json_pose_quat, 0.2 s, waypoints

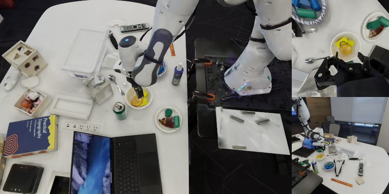R 505 69 106, -7 10 -99, -48 87 12, 79. Camera 416 544 994, 4 -45 -89, -100 -8 0
{"arm": {"position": [0.505, 0.069, 0.106], "rotation": [0.024, 0.250, -0.966, -0.056], "gripper": 0.079}}

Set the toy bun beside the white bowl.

{"arm": {"position": [0.513, 0.078, 0.096], "rotation": [0.018, 0.258, -0.964, -0.061], "gripper": 0.078}}
